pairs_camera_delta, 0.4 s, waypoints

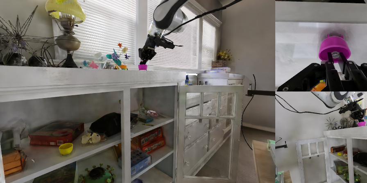R 32 -171 813, -36 79 50, -73 9 -67, 17. Camera -35, -1 -99 -11

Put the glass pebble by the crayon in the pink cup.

position x=+0 y=+0 z=+0 rotation rx=-0.5 ry=+0.0 rz=-0.1 grip=+15
